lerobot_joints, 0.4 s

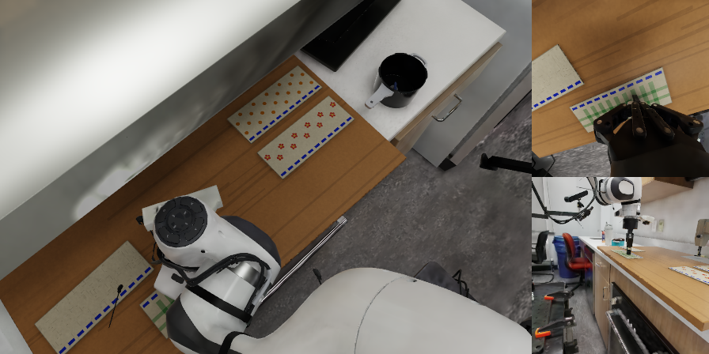R joints 1 5 13 -132 -2 138 -142, 513 119 62, 2 -1 -100, -40 -92 0, 0. Camera 325 141 907, 28 -26 -93, -68 -73 0
{"j1.pos": 0.7, "j2.pos": 5.4, "j3.pos": 12.6, "j4.pos": -131.9, "j5.pos": -2.3, "j6.pos": 138.2, "j7.pos": -141.6, "grip.pos": 1}

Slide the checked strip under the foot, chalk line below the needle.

{"j1.pos": -3.2, "j2.pos": 4.7, "j3.pos": 7.1, "j4.pos": -135.8, "j5.pos": -0.2, "j6.pos": 139.5, "j7.pos": -147.1, "grip.pos": 0}
